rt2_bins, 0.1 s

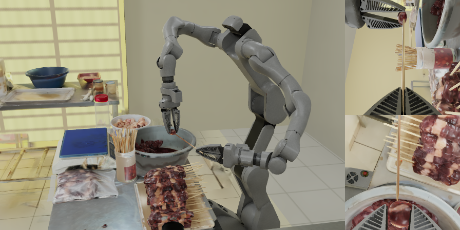R 425 175 235, -2 19 -98, 99 17 1, 32. L 384 404 225, 77 -64 -1, -1 1 -100, 2. Camera 968 1692 905, -32 -88 -34, -94 34 0

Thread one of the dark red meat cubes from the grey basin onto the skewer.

0 128 128 128 128 128 128 192 128 128 128 128 128 128 255
